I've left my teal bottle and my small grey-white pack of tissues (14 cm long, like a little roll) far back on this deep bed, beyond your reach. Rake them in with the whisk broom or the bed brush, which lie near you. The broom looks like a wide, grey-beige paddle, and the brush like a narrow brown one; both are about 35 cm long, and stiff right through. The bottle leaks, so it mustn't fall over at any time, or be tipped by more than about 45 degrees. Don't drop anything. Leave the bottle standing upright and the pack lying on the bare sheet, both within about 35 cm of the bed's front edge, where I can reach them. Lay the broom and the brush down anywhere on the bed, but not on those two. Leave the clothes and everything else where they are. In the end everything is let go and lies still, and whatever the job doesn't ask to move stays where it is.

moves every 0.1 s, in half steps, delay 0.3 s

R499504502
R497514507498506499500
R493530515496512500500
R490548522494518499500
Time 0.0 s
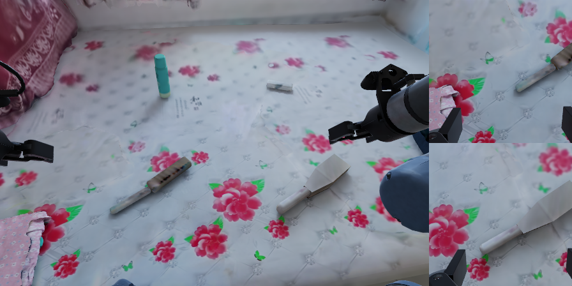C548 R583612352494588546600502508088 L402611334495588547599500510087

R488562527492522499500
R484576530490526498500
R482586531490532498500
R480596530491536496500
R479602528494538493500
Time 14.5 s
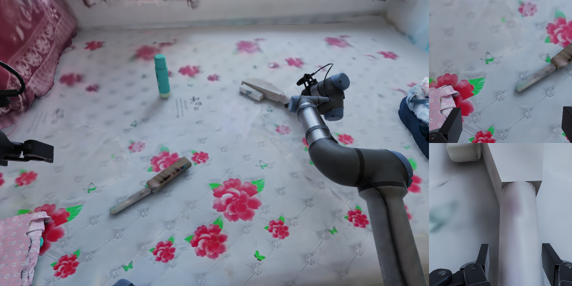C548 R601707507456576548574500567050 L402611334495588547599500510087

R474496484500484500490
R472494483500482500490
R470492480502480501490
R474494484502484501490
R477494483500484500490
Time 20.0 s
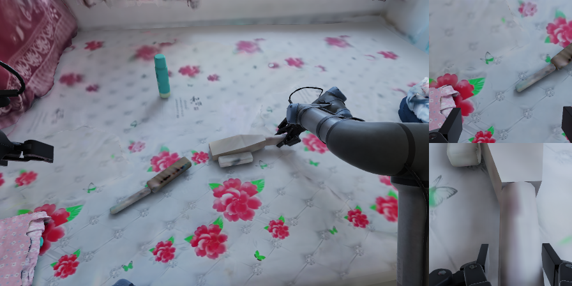C548 R572706437436576489484500599050 L402611334495588547599500510087

R503498469500492500490
R504498467500492500490
R504498467500492500490
R505496465500492500490
R506496468500492500490
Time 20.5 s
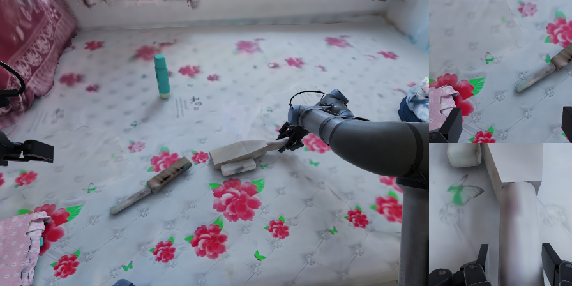C548 R573706429437576485478501598050 L402611334495588547599500510087

R507496466500492500490
R506498468502492501490
R506496468503492499490
R506498468501492498490
R507496466500492500490
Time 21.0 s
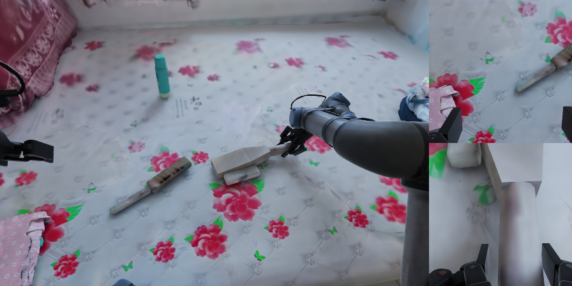C548 R574706422438576481472501596050 L402611334495588547599500510087

R507498466500492500490
R507496466500492500490
R508496468500492500490
R508498468500490500490
R509498469500490500490
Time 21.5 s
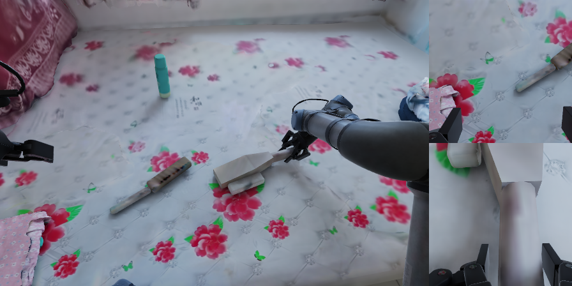C548 R576706414439576478466500594050 L402611334495588547599500510087

R510498467500490500490
R510498467500490500490
R511498466500490500490
R510498467500490500490
R510496467500492500490
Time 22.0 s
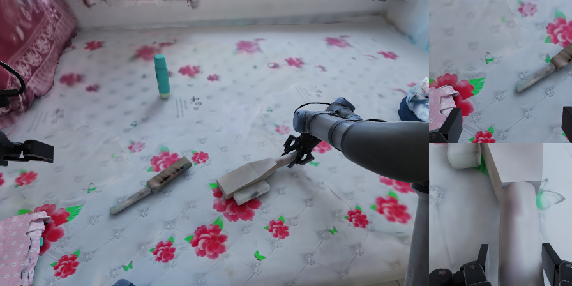C548 R578706407441576473459500591050 L402611334495588547599500510087

R509498469500490500490
R512498468500490500490
R512498468500490500490
R512496468500492500490
R500496489
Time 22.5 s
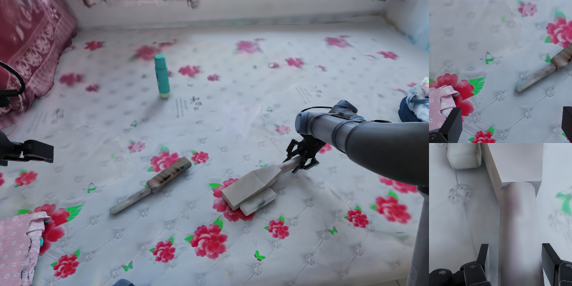C548 R580706400443576468452500588050 L402611334495588547599500510087

R491496511
R484496526
R481496527
R481496527
R481496527
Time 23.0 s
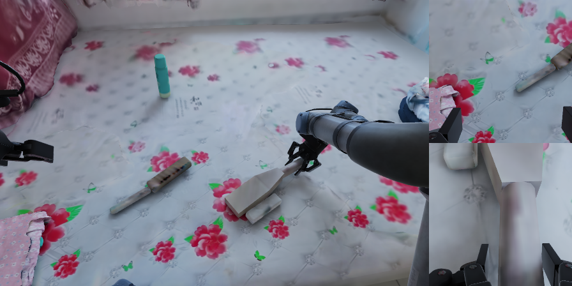C548 R581705398445576466448500585050 L402611334495588547599500510087

R483488519499502502490
R482480511498506504490
R484478506498508504490
R481478509498512504490
R475482511499516502490
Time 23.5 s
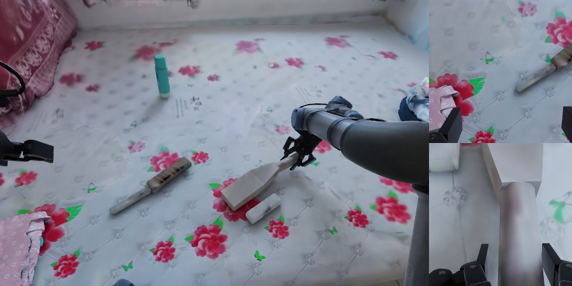C548 R577704403444576466449500586050 L402611334495588547599500510087

R471484511499518502490
R471484511499518502490
R471486511498518504490
R472486509498518504490
R469486510499518502490
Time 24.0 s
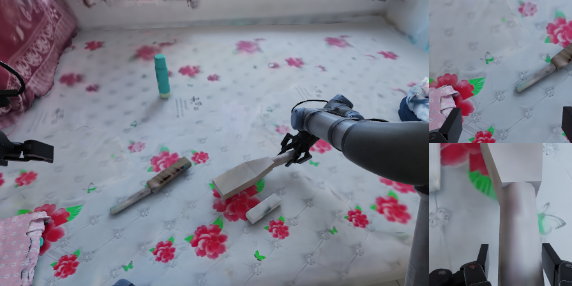C548 R572700405439574472458500591050 L402611334495588547599500510087

R469486510499518502490
R469486510499518502490
R472486509501518503490
R471486511501518503490
R471486511499518502490
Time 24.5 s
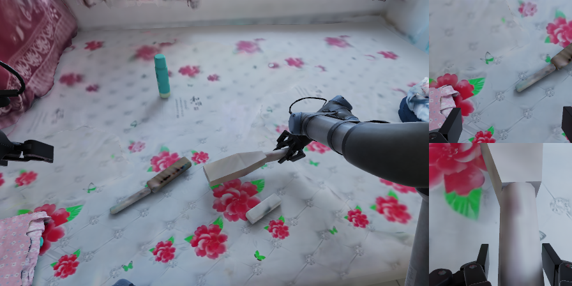C548 R566698408434573480472501596050 L402611334495588547599500510087

R471486511499516502490
R474484510499516502490
R474486508501516503490
R481488507499512502490
R482490505499510502490
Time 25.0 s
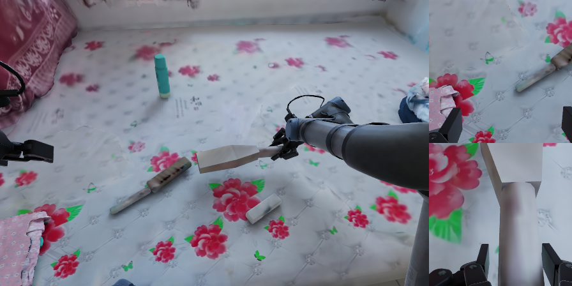C548 R560695411431572490486500599050 L402611334495588547599500510087

R484488506500510500490
R482488505502512501490
R485488504502510501490
R485490504499508502490
R488492503
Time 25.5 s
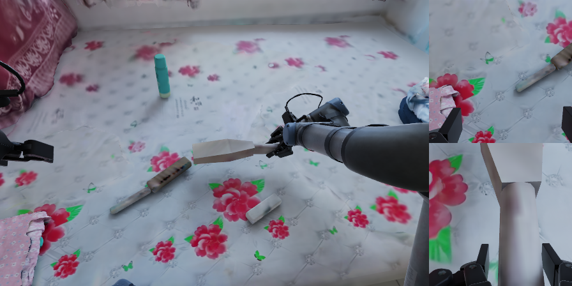C548 R555693413430571497496500600050 L402611334495588547599500510087

R485488504500508500490
R480482506502514501490
R474476508500518500490
R476478509500516500490
R487486505500508500490
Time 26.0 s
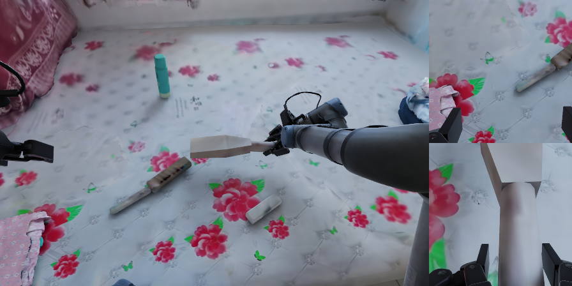C548 R552691414429570501502500600050 L402611334495588547599500510087

R495494502
hold
hold
hold
R491498509501502498490
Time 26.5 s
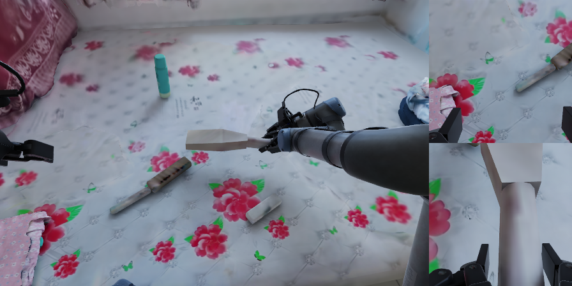C548 R549688415429570507510500599050 L402611334495588547599500510087

R471502535500504496490
R437508572499506493490
R401516609498508490490
R361520635499514488490
R326524648499518487490
R291524647502522490490
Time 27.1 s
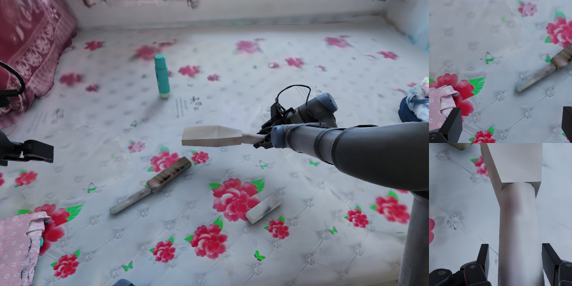C548 R542689424432572509513500599050 L402611334495588547599500510087

R263524637502524495490
R241522618504528500490
R230520593505530504490
R232516564507530510490
R246512537505526513490
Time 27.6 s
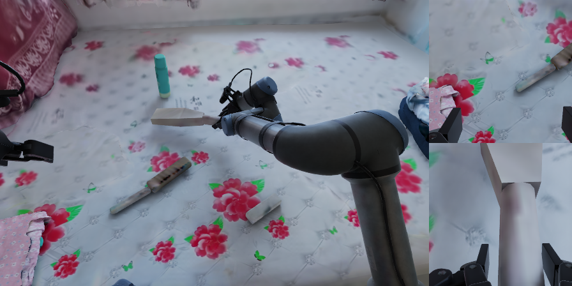C548 R498694456439577520529498596050 L402611334495588547599500510087

R271510511503524517490
R308506497502520516490
R356506488501516513490
R410502490500510509490
R461502494
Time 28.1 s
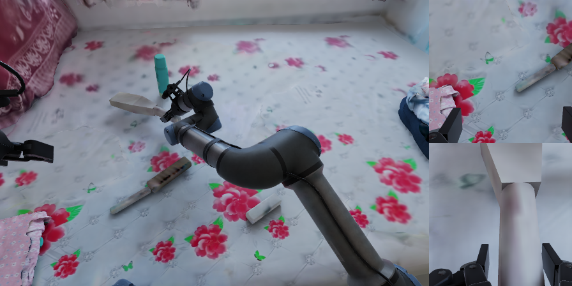C548 R441696468439571536549498587050 L402611334495588547599500510087

R490502498
hold
hold
hold
R495502498501512498490
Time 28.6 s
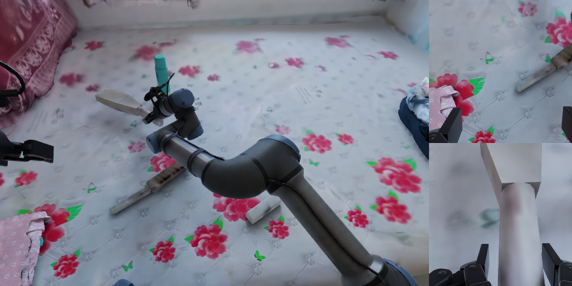C548 R425696466437567540554501584050 L402611334495588547599500510087

R489502495499526497490
R484498491497536497490
R485490493497538497490
R485492493499538497490
R485494493499538497490
R485494493498538499490
R485492493496538498490
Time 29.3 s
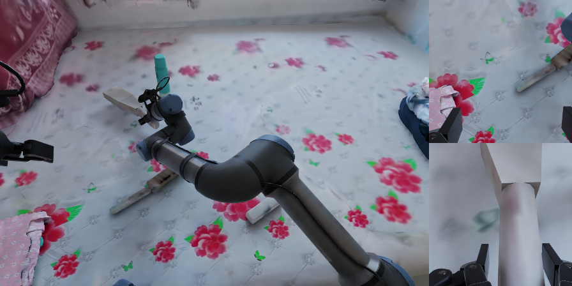C548 R423698465449569551571500570050 L402611334495588547599500510087

R485490495496538498490
R485498493496536498490
R485502493496536498490
R485502493496536498490
R487502494496538498490
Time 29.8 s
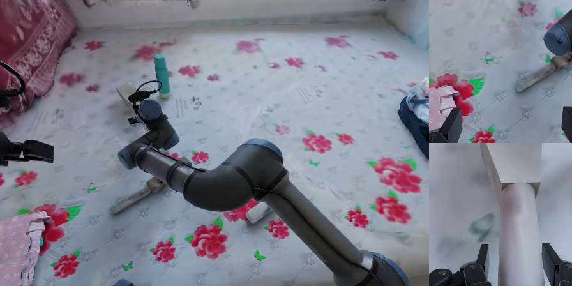C548 R420697464468571562589500546050 L402611334495588547599500510087

R489506495498536499490
R494516499497534501490
R497526503497532501490
R500520504497522501490
R504520506498510499490
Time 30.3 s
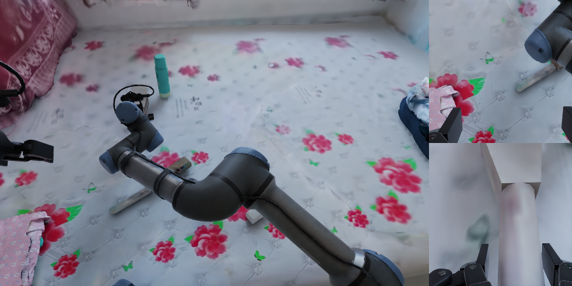C548 R417698463488573567598500518050 L402611334495588547599500510087

R510520511
R513524515
R520516520
R521510521
R525506522
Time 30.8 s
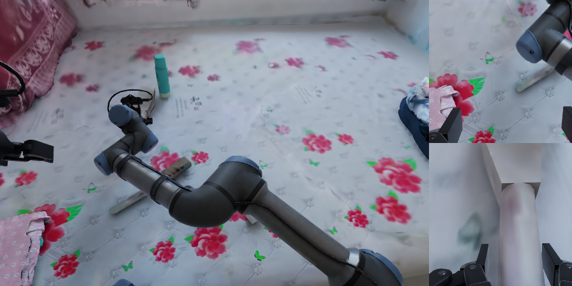C548 R418703464496574567600500506050 L402611334495588547599500510087

R527504519500504500490
R530502516
R534502513500508500490
R534496513500506500490
R534492513502508501490
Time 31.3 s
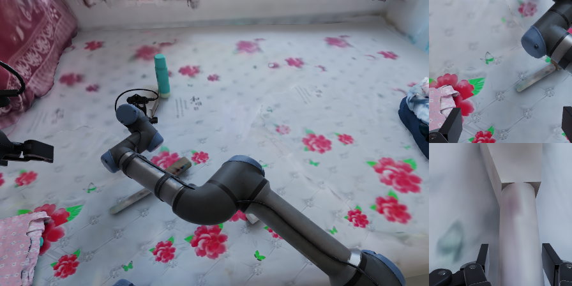C548 R423706468497574567600500505050 L402611334495588547599500510087

R532492512502506501490
R532492512502510501490
R531492514500510500490
R533494515500512500490
R534492517500512500490
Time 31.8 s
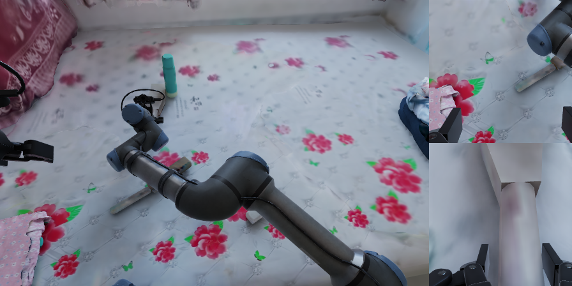C548 R430706470500574567600500500050 L402611334495588547599500510087

R535492516500512500490
R533492515500512500490
R532496512500512500490
R532494512502512501490
R534494513502512501490
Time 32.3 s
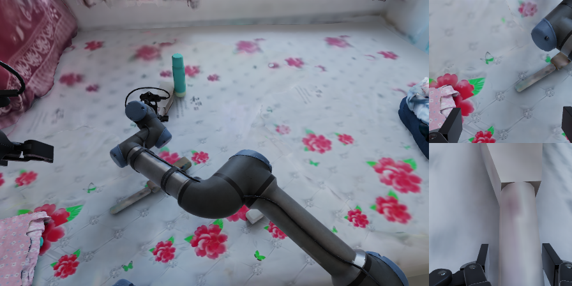C548 R437706473506574567600500491050 L402611334495588547599500510087

R534494511500512500490
R536492512500514500490
R532492512500512500490
R532492512502512501490
R533492510502512501490
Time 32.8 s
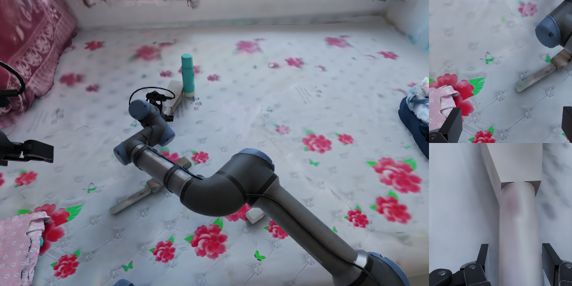C548 R444707475512574566598499482050 L402611334495588547599500510087

R536496507500514500490
R538492508500514500490
R535492509500514500490
R533492508502512501490
R533494508500514500490
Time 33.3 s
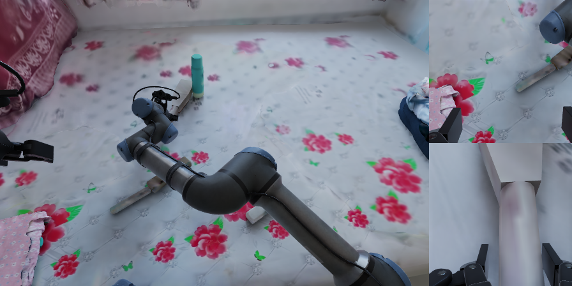C548 R451706477519574564596500473050 L402611334495588547599500510087

R535496505500514500490
R537492506500514500490
R536498503500514500490
R537494506500514500490
R532494506502514501490
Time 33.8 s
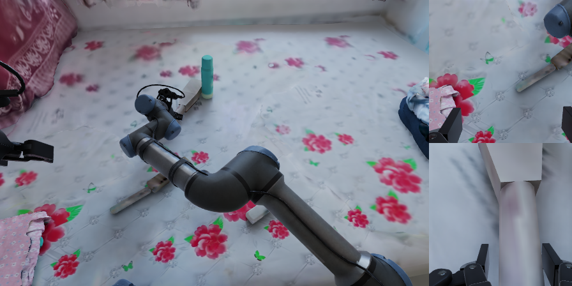C548 R458706479525574562593500463050 L402611334495588547599500510087

R534496502500512500490
R535494500500514500490
R538492499500514500490
R537494501502514501490
R535492500502514501490
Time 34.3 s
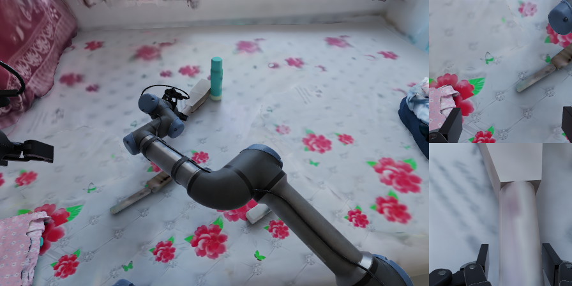C548 R465706479531574559588500453050 L402611334495588547599500510087

R535494500500514500490
R534494498500514500490
R534492498500512500490
R535492496502512501490
R535494496500512500490
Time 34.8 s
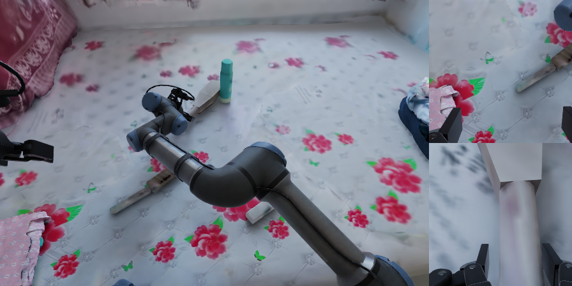C548 R473706479538574555583500444050 L402611334495588547599500510087

R535494496500512500490
R535492496500512500490
R534492493502512501490
R535494491500512500490
R533494491500510500490
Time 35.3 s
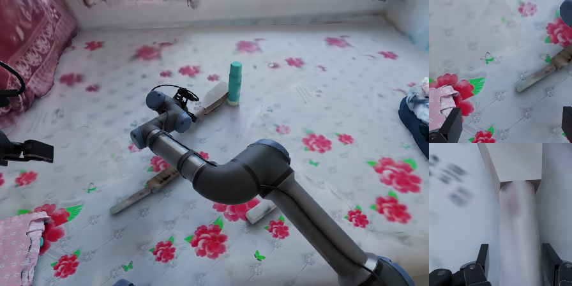C548 R480706477543574551577499437050 L402611334495588547599500510087

R533494491500510500490
R534494489500512500490
R533494491500512500490
R533494491500510500490
R532494488502508501490
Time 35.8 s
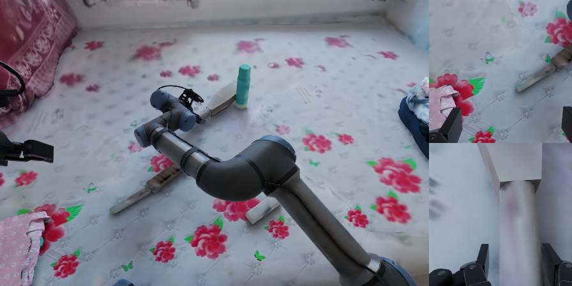C548 R487706475547574548572500430050 L402611334495588547599500510087

R533494486502510501490
R533494486502510501490
R533494486500510500490
R530494487500508500490
R528494486500508500490
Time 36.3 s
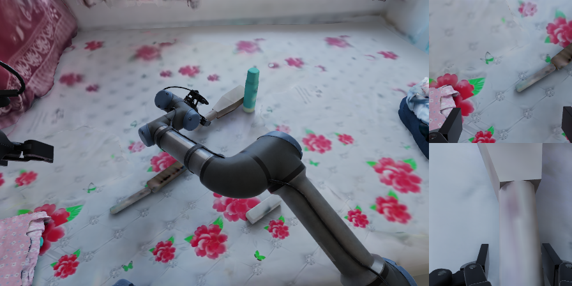C548 R494706472550574544566500425050 L402611334495588547599500510087

R529494484500508500490
R530494483500510500490
R531494481500510500490
R530496483500508500490
R528496482500506500490
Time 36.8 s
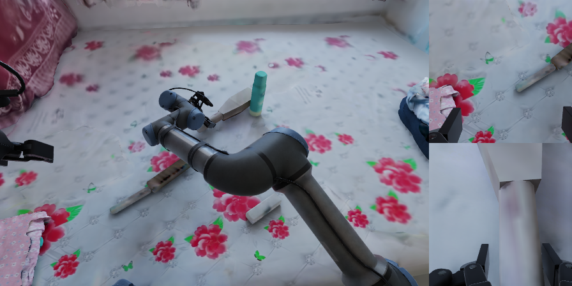C548 R501706469553574541561500421050 L402611334495588547599500510087

R527494484500506500490
R526494481500508500490
R529494480500508500490
R527496479502508501490
R529496480502508501490
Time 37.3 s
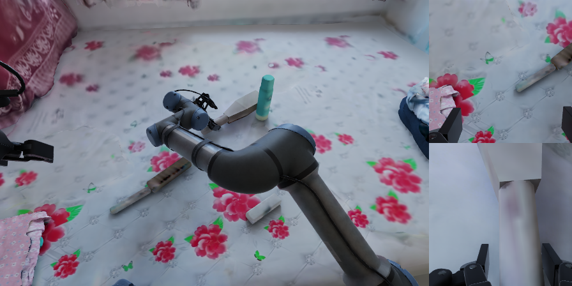C548 R507706465556574537556499417050 L402611334495588547599500510087

R526494481502506501490
R527494479500506500490
R525494478500506500490
R525496478500508500490
R525496478500506500490
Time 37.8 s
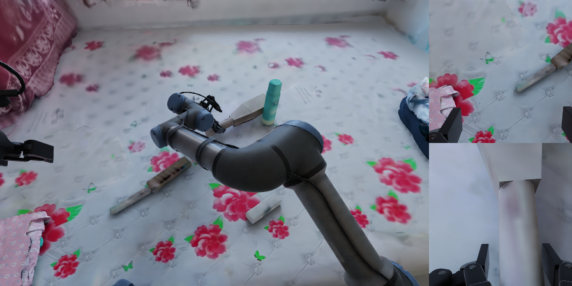C548 R513706460558574534551500414050 L402611334495588547599500510087

R525496478500506500490
R525496478500506500490
R525496478500506500490
R526496477500506500490
R524496476500506500490
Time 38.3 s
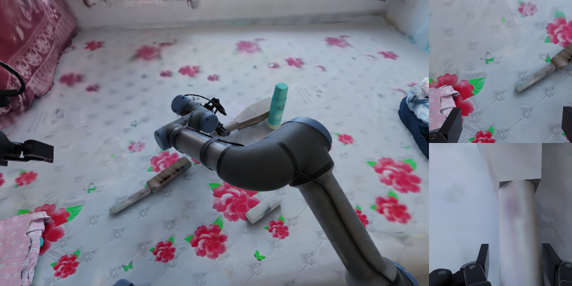C548 R518706455560574532547500412050 L402611334495588547599500510087

R524496476499506502490
R524496476499506502490
R523496478502506501490
R521496477502506501490
R521494477500506500490
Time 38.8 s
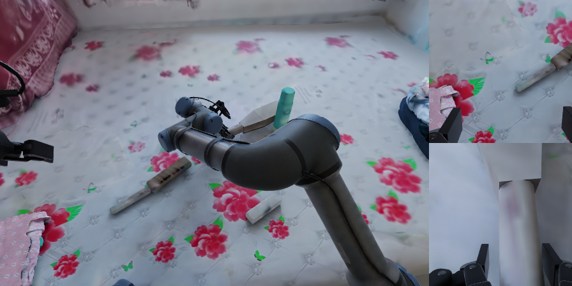C548 R523706450561574529543499410050 L402611334495588547599500510087

R522496475
R524496476500506500490
R522496475502506501490
R521496477500506500490
R522496475500506500490
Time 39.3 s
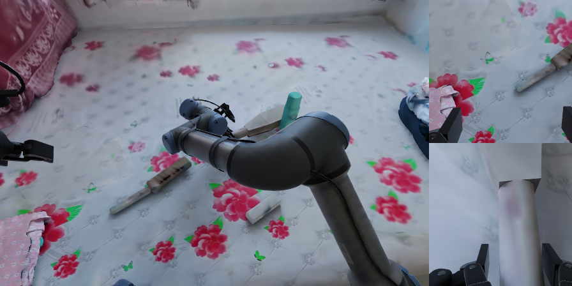C548 R528706444562574526539499408050 L402611334495588547599500510087

R522496475
R521496472500506500490
R520496474500506500490
R520496474500508500490
R522496475
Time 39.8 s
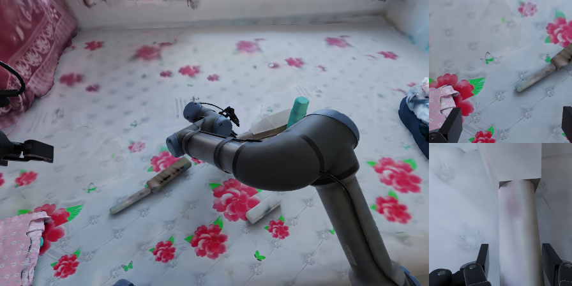C548 R533706438563574524536500407050 L402611334495588547599500510087

R520496474500506500490
R520496474
R519498471500506500490
R521498472500506500490
R519496471502508501490
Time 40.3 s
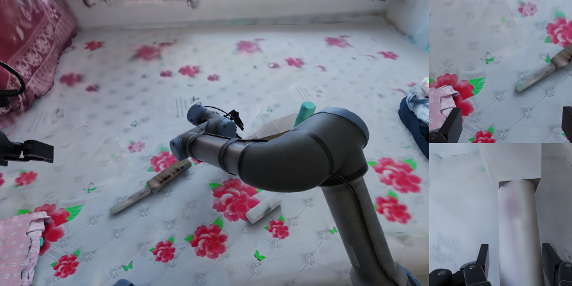C548 R537705433564574521531499405050 L402611334495588547599500510087

R520496474500506500490
R519496473500506500490
R519498473500508500490
R519498471500508500490
R519498471499508502490
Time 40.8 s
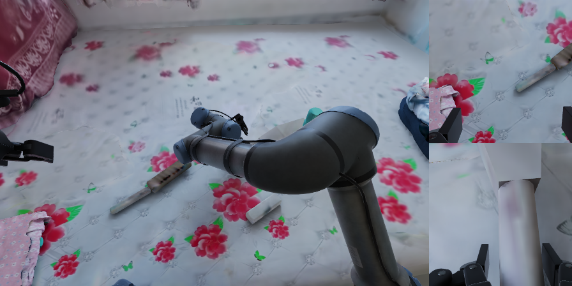C548 R541705426565574518527500404050 L402611334495588547599500510087

R519496471499506502490
R519496471500508500490
R519496473500508500490
R517498472500510500490
R518498471500508500490
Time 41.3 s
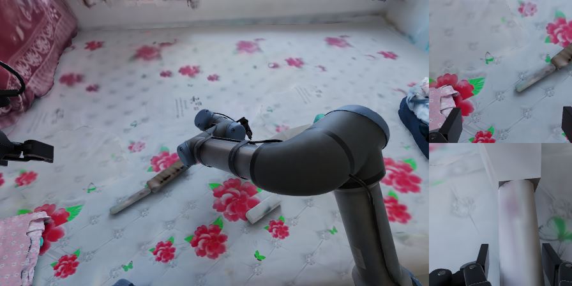C548 R545705420566574514522500402050 L402611334495588547599500510087

R519498471500508500490
R519496471500508500490
R517496472500510500490
R518498471500510500490
R518498471500510500490
